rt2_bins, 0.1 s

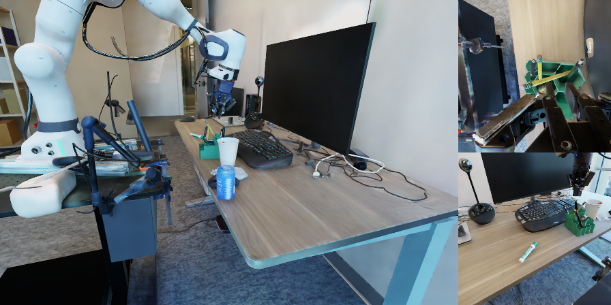R 600 39 182, -19 23 -96, 98 -5 -21, 21. Camera 364 -967 372, 27 90 -34, 96 -28 1

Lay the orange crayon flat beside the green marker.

0 129 107 128 117 124 115 193
